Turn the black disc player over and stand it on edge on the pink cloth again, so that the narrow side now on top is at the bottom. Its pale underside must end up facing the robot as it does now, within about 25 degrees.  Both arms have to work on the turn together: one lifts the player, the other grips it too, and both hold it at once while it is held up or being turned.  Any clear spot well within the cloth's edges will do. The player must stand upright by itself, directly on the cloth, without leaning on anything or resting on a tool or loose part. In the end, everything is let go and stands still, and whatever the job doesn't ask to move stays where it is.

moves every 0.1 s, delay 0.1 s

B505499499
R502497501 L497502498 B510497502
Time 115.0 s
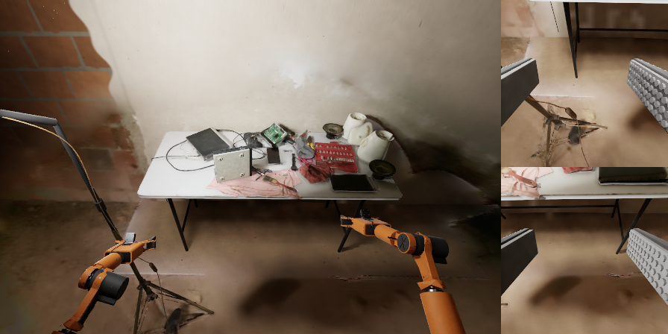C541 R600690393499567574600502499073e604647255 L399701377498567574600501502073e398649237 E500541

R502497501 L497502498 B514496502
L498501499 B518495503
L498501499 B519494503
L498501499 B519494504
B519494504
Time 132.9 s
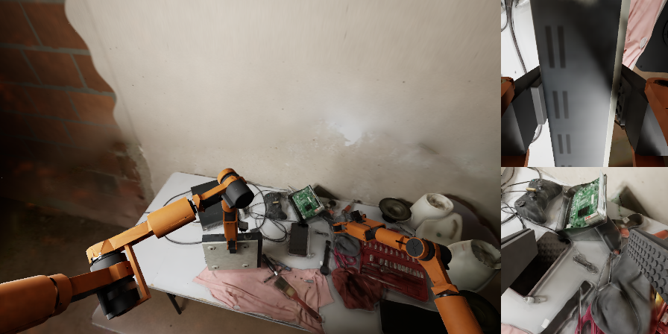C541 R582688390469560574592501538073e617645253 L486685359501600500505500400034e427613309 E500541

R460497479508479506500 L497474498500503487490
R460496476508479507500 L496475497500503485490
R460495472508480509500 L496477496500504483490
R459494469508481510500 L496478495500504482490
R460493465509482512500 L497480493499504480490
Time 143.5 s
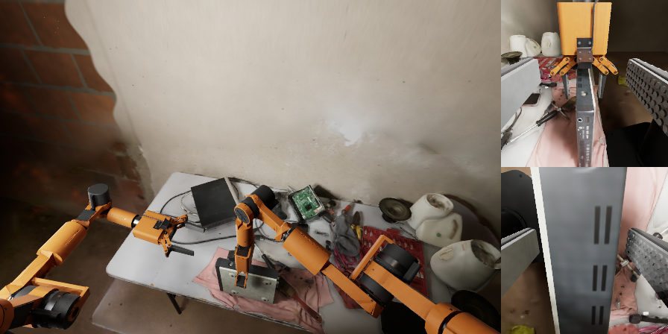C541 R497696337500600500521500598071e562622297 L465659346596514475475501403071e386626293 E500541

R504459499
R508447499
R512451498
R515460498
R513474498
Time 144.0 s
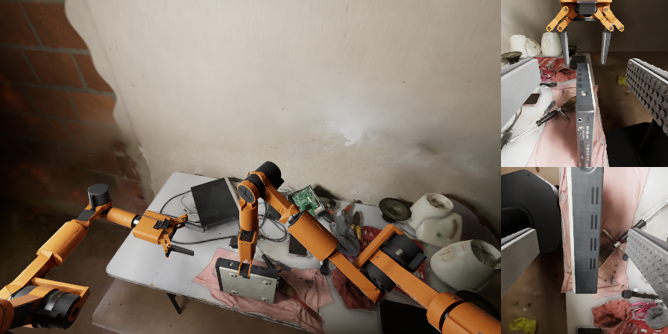C541 R501674336500600500521500598071e563618301 L465659346596514475475501403071e386626293 E500541

R510484498
R506493499
R502498500
hold
hold
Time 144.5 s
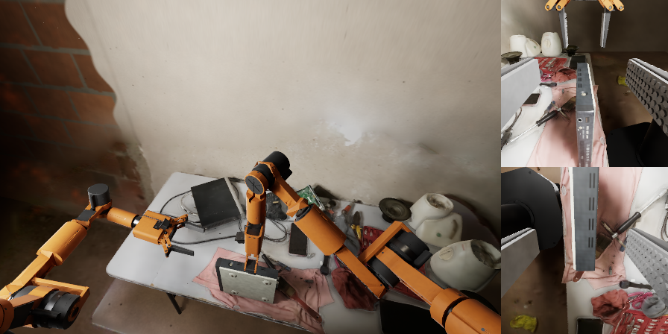C541 R504668336500600500521500598071e565617303 L465659346596514475475501403071e386626293 E500541

hold
hold
hold
hold
hold
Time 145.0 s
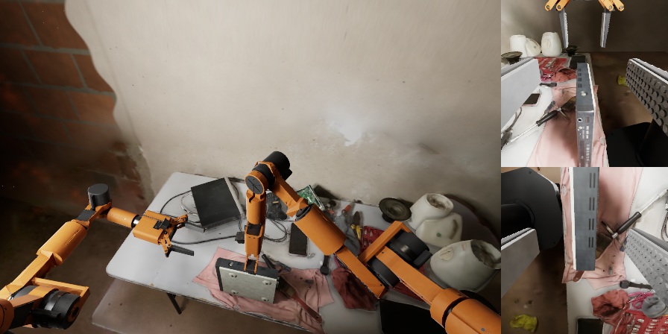C541 R504668336500600500521500598071e565617303 L465659346596514475475501403071e386626293 E500541

hold
hold
hold
hold
hold
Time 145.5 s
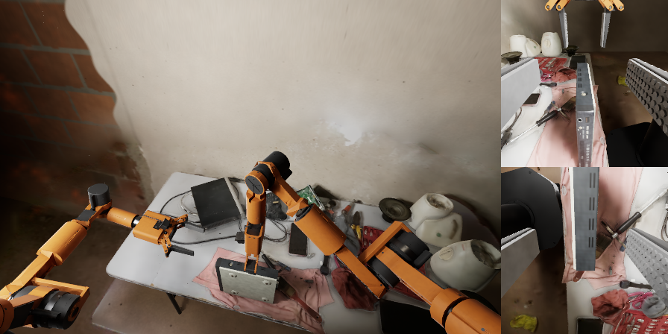C541 R504668336500600500521500598071e565617303 L465659346596514475475501403071e386626293 E500541

done
